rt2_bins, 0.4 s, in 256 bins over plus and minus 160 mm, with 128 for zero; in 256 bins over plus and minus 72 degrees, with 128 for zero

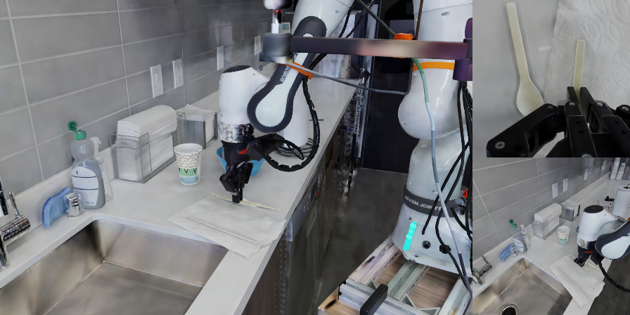R 424 186 50, -1 0 -100, -18 98 0, 10. Camera -224 912 555, 62 -69 -37, -75 -67 -1

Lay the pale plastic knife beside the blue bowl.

0 128 126 129 128 128 128 255
